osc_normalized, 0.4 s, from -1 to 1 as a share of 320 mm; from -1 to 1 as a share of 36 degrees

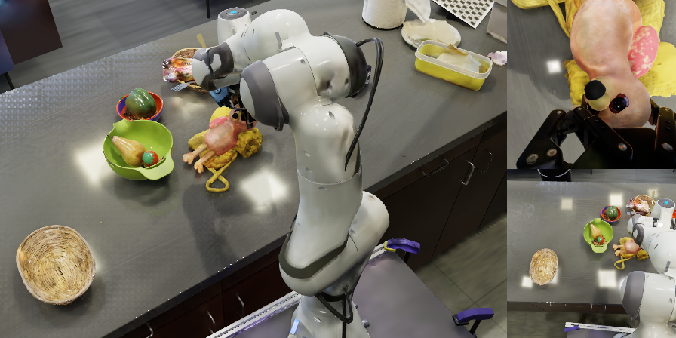R 563 -124 87, -1 -7 -100, 100 -5 0, 72. Camera -443 454 1118, 58 -35 -73, -52 -85 0

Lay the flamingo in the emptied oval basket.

[-0.001, -0.001, 0.159, 0.000, 0.000, 0.000, 0.28]
